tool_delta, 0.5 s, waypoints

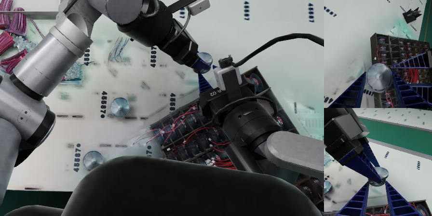R 104 724 230, -36 50 79, 91 0 42, 35. L 92 732 263, 69 71 -13, 37 -50 -79, 54. Camera 895, 0 98 20, 100 0 0

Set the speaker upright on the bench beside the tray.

R472520457483479528499 L475493465505501501460
